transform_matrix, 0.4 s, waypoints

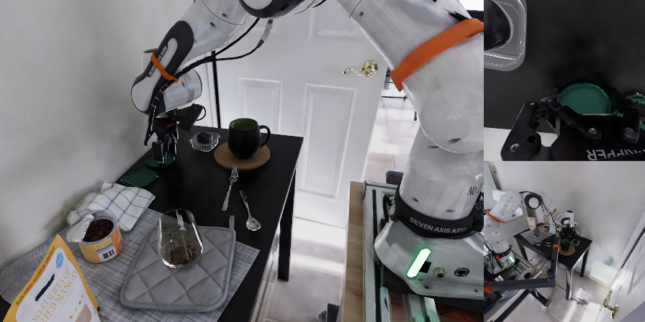R 678 -214 8, 7 1 -100, -16 99 0, 79. Camera 168 501 541, 29 -79 -54, -95 -32 -4
matrix: -0.984 -0.161 0.073 0.678 -0.161 0.987 0.013 -0.214 -0.075 0.001 -0.997 0.008; gripper: 0.079

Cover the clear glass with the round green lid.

matrix: -0.984 -0.165 0.072 0.619 -0.165 0.986 0.015 -0.143 -0.074 0.003 -0.997 0.108; gripper: 0.063
